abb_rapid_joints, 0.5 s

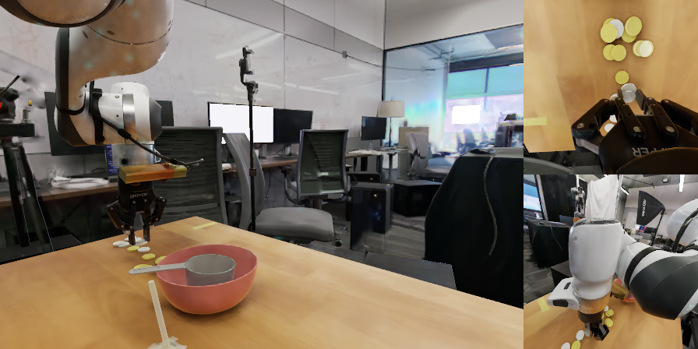R joints -21 66 63 -101 -69 119 -21, 538 339 44, -1 -1 -100, -100 1 1, 27. Camera 260 -366 285, 69 71 -14, 72 -69 -2
MoveAbsJ [-20.9,65.7,62.9,-101.1,-68.7,118.7,-21.2], vmax, fine, tool0;
g_MoveTo 26.7;

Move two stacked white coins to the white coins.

MoveAbsJ [-15.7,70.3,63.5,-90.4,-62.3,116.4,-20.5], vmax, fine, tool0;
g_MoveTo 15.9;
